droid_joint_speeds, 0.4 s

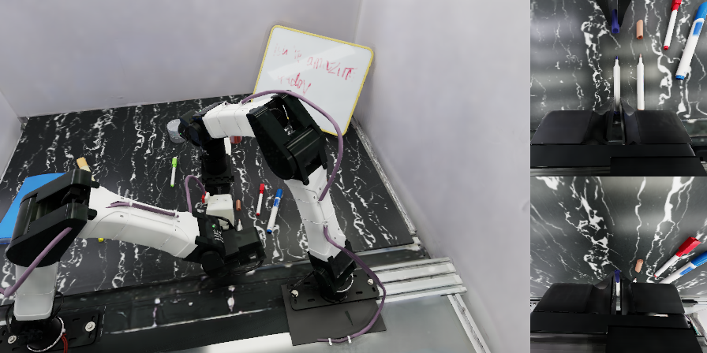R joints 37 115 85 -57 3 41, 282 -72 39, 7 -1 -100, -5 -100 1, 11. L joints -84 117 74 -39 -49 -75, 138 -65 19, 75 -3 -66, -6 -100 -2, 11. Camera -304 -102 765, 66 -10 -75, -15 -99 0

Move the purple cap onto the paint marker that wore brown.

[0.00, 0.00, 0.00, 0.00, 0.00, 0.00, 1.00, 0.00, 0.01, 0.00, 0.00, 0.00, 0.01, 0.67]
